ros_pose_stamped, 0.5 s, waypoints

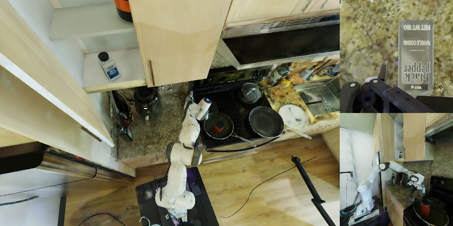R 524 -327 86, -11 36 -93, 97 24 -2, 88. Camera 54 12 1446, 42 -13 -90, -31 -95 0
pose: {position: {x: 0.5237, y: -0.3268, z: 0.0856}, orientation: {x: -0.605, y: -0.773, z: -0.112, w: 0.157}}
gripper: {position: 0.0880}

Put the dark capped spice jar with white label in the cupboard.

pose: {position: {x: 0.5233, y: -0.3272, z: 0.0178}, orientation: {x: -0.606, y: -0.774, z: -0.113, w: 0.146}}
gripper: {position: 0.0879}
